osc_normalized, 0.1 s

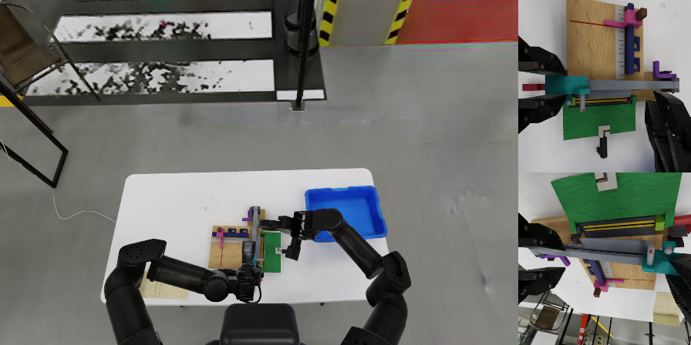R 497 -9 109, 22 73 -64, 3 65 76, 25. L 324 29 102, 39 -2 -92, -4 -100 0, 28. Camera 55 -30 1339, 49 2 -87, 1 -100 -2

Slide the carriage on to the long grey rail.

[0.000, 0.000, 0.000, 0.000, 0.000, 0.000, 0.54, 0.006, 0.000, 0.000, 0.000, 0.000, 0.000, 1.00]
